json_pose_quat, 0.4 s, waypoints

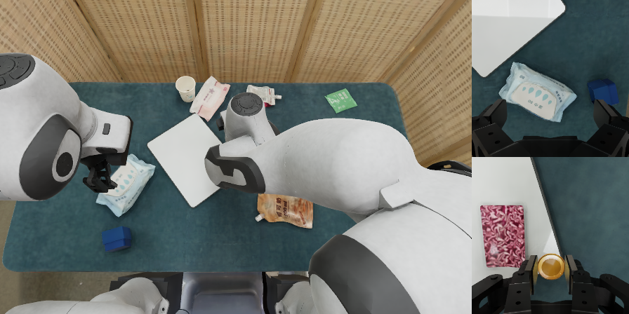R 442 -35 75, 0 3 -100, 38 -92 -3, 27. L 328 255 296, -1 1 -100, -100 -2 1, 85. Camera 137 -18 867, 36 -1 -93, 2 -100 2
{"right": {"position": [0.442, -0.035, 0.075], "rotation": [0.014, -0.981, -0.194, -0.004], "gripper": 0.027}, "left": {"position": [0.328, 0.255, 0.296], "rotation": [0.001, 0.713, -0.701, -0.009], "gripper": 0.085}}

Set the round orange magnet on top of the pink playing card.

{"right": {"position": [0.434, 0.032, 0.057], "rotation": [0.004, -0.982, -0.189, 0.003], "gripper": 0.000}}
